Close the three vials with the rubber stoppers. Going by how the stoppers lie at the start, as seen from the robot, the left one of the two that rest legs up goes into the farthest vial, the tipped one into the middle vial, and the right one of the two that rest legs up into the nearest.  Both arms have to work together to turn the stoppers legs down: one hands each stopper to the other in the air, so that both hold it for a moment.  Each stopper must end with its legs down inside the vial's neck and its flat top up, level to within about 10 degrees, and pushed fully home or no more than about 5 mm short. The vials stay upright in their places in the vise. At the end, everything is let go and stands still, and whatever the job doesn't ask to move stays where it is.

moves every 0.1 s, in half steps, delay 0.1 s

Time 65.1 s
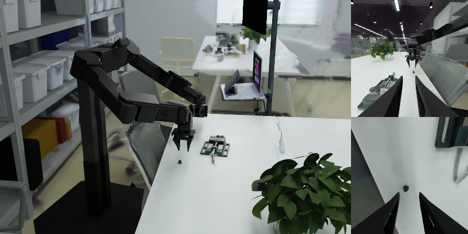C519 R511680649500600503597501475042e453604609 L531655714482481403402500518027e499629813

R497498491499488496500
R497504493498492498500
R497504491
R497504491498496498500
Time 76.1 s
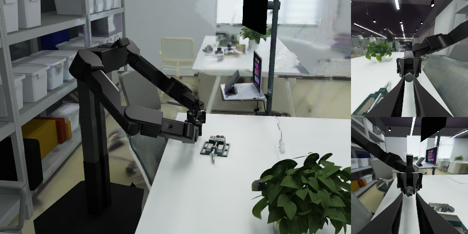C519 R526656689518492598598500482027e457625623 L527655690483481403402500518018e502636797

hold
R498500500 L509502516510494504490
R497500495 L519504532521488508490
R495502491 L517500529527484509490
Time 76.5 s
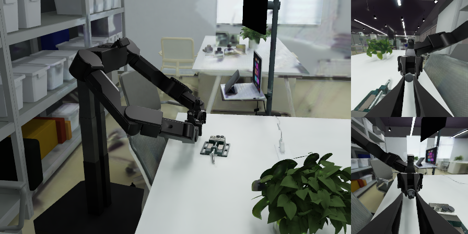C519 R526656689518491598598500482027e457625623 L528656689485486402401497515018e502636798

R496502487 L519504521529482509490
R496504485 L503500507527486511490
R496504485 L502498502527486511490
R499504484 L502500502527486509490
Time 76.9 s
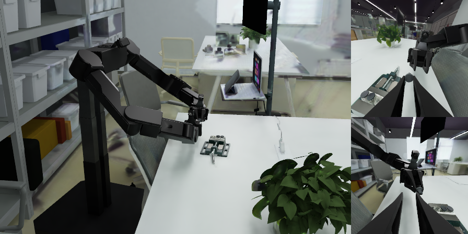C519 R526656688518490598598500482027e456625622 L534658692500509400401488499018e501633805

R497504481 L509502508529484511490
R499504482 L505498505529486511490
R499504482 L504496503527486509490
R501504482 L508490499527486509490
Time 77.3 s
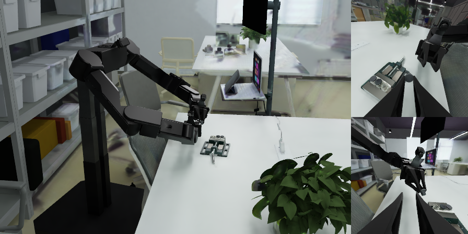C519 R526656686518490598598500482027e456624622 L537661693512532406404481481018e501631807

R501504482 L508492499527486509490
R501504480 L509492497527486509490e508498487
R502506478 L505494495527486511490e510500479
R500506476 L506490487525486510490
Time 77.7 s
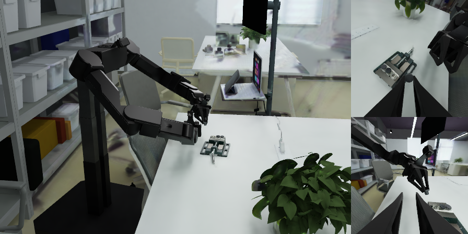C519 R525656685517489598598499483027e456624621 L542663695521556420409480463018e503629805

R500508476 L507486485525488508490
R500508476e503482492 L508488487525486508490
R502506478e505482495 L506496489527486511490
R504506476 L508498489527486509490
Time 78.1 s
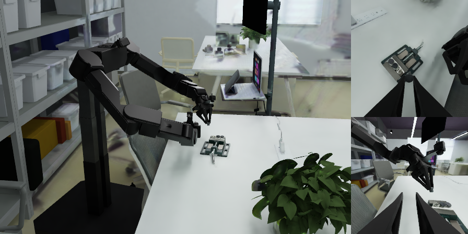C519 R524656683516490598599500484027e456622620 L545663695525573437417482447018e507627799

R504506476 L512498488529486509490
R504506474 L516504493531484511490
R502506474 L521504496529484509490
R504506474 L521506498529484509490
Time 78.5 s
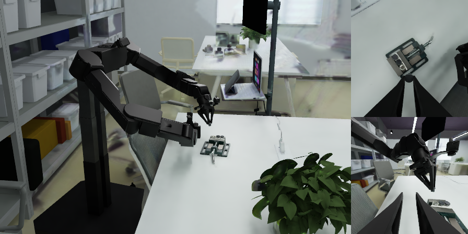C519 R524656681516489598599500484027e456621620 L548663694525587457425489434018e512623789

R502506476 L522508500531482509490
R504506478 L517518497521488506490
R503506480 L511524496512494502490
R503506482 L505530505508494503490
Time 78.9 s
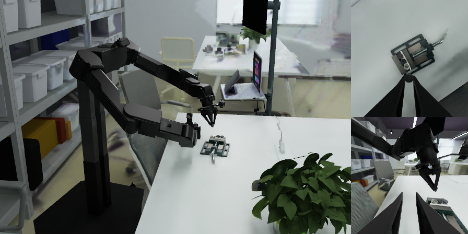C519 R524656679517489598599500483027e456621619 L551665694523594475432497427018e515618779

R503506484 L505528505506494503490
R503506484 L500522500506496503490e504490489
R503506484 L498524500506498503490e506488489
R503506484 L502516500
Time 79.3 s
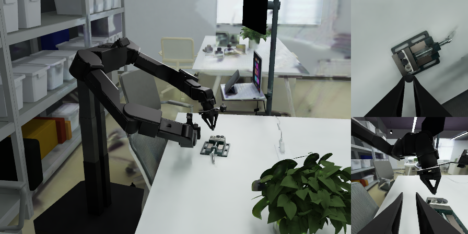C519 R524656679517490598599500483027e456620619 L551670695522596480435499424018e516618777

R502504486 L506512499504498501490
R501502492 L502510500
L498506498
hold
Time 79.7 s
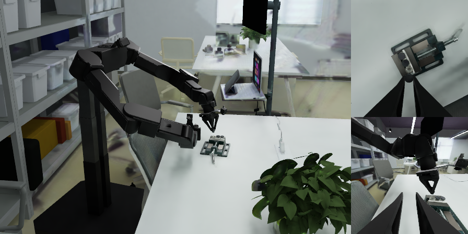C519 R524657677518491598598500482027e456620619 L552672695522596482435501424018e516617775

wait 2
L500508498
L503512496
L502514498
L500516498
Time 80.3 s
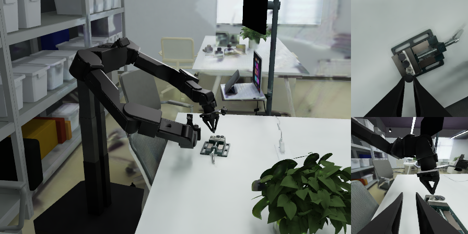C519 R524657677518491598598500482027e456620619 L553673694522596482436501423018e516617774

L500518498
L498520498
L496516501e501496496
L493514503e502496498
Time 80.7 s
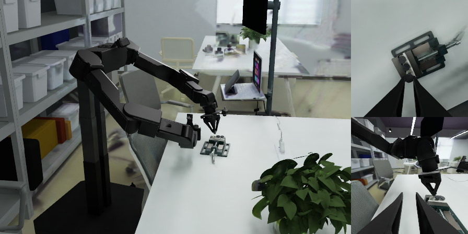C519 R524657677518491598598500482027e456620619 L554675693522596482436501423018e516618773

L499506506
L506498503
L506496503
L505498505
L503498505
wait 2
L504496503
L509496506
L513494508
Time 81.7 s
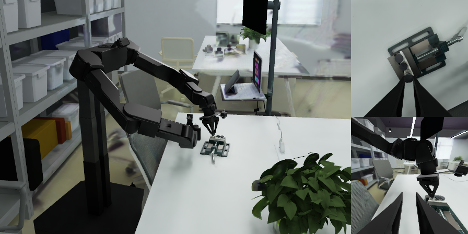C519 R524657677518491598598500482027e456620619 L552676693521596482435501424018e516617773

L510498510
L508500512
L505502509
L505502509
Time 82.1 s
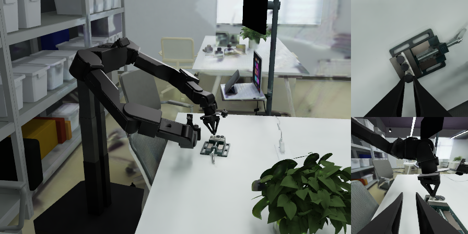C519 R524657677518491598598500482027e456620619 L553676694522596482435501424018e516617773

L505502509
L505502509
L503502507
hold
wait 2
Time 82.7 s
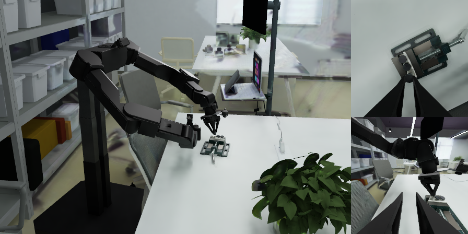C519 R524657677518491598598500482027e456620619 L554676695522596483435501424018e516617774

L494504499
L490506496
L485508491
L487506492
L485506491
L485506491
L486506489
L486506489
L487506492
L491504494
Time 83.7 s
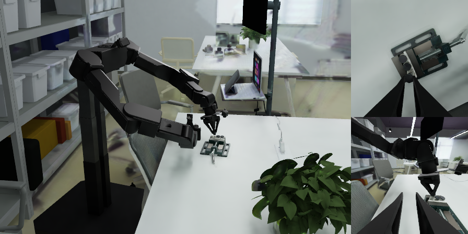C519 R524657677518491598598500482027e456620619 L554676695522596483436501423018e516617774

L494500497
hold
hold
hold
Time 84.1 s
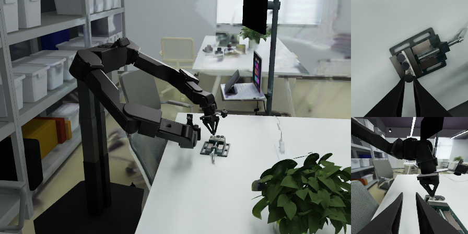C519 R524657677518491598598500482027e456620619 L553676694522596482436500424018e516617774

hold
L500506500
L502508500
L502510500
L502510500
L504510501
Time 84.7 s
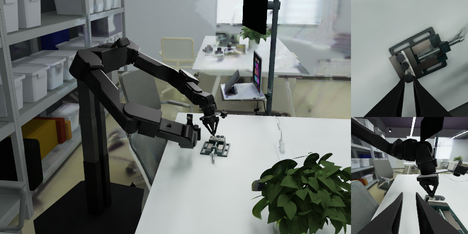C519 R524657677518491598598500482027e456620619 L553677694522596482436500424018e516618774

L502512500
L502516502
L500520502
L499522504
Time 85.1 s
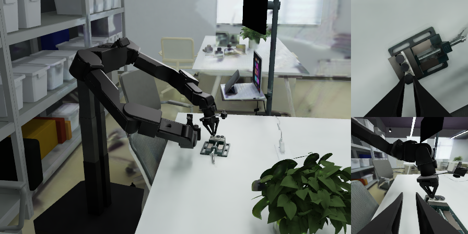C519 R524657677518491598598500482027e456620619 L553678694522596481435500424018e516618774

L499520504
L499518504
L499516504
L502510502
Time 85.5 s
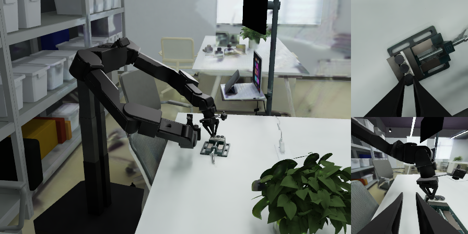C519 R524657677518491598598500482027e456620619 L553680694523596481435500424018e515619773

L500510502
L501510504
L502508502
L501508504
L500508502
L500508502
L499508504
L499508504
L499508504
L500508502
L500504502502498502525
L500500500502498502525
L500500500502498502521
L501496496
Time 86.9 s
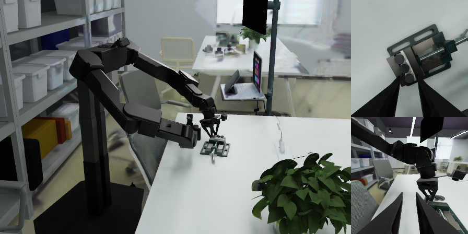C519 R524657677518491598598500482027e456620619 L553681694522596483436501423039e515619773

L501484496
L503470496
L503434494
L505400493497502495500
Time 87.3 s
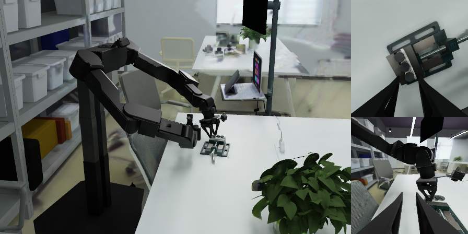C519 R524657677518491598598500482027e456620619 L552680695520597485437501423041e515619773

L508414487493504493500
L511456498495502495500
L505490507
L503492507
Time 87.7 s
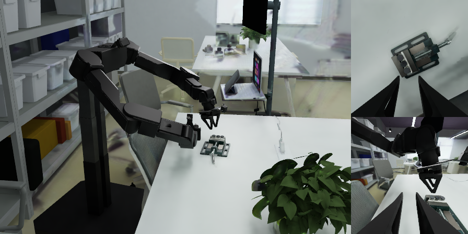C519 R524657677518491598598500482027e456620619 L552668692522596483435501424041e517614773

L503492507
L503492507
L503494505
L502494500
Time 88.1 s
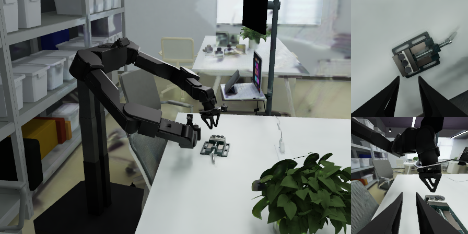C519 R524657677518491598598500482027e456620619 L552668693522596483435501424041e517614774

L500496498
hold
hold
hold
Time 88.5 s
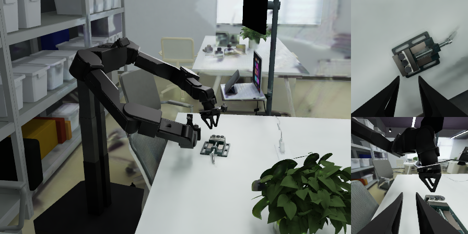C519 R524657677518491598598500482027e456620619 L552668693522596482435501424041e517614774

hold
hold
hold
hold
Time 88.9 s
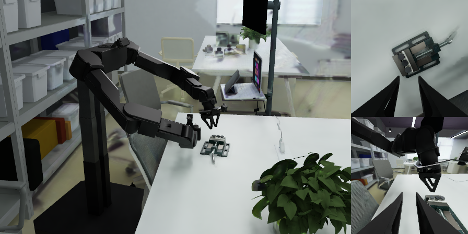C519 R524657677518491598598500482027e456620619 L552668693522596482435501424041e517614774

hold
hold
hold
hold
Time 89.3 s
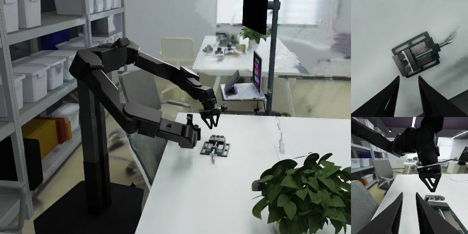C519 R524657677518491598598500482027e456620619 L552668693522596482435501424041e517614774

done
